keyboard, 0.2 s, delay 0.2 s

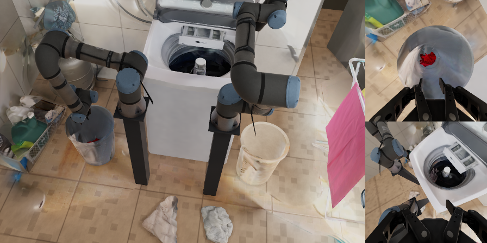R 315 1093 1299, -42 91 5, 57 22 79, 87. L -603 1813 1330, 6 100 1, 74 -5 67, 50. Camera 2264, 2 80 59, 100 -3 0

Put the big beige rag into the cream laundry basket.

R> d26 f35 s25 k1 e1 L> x1
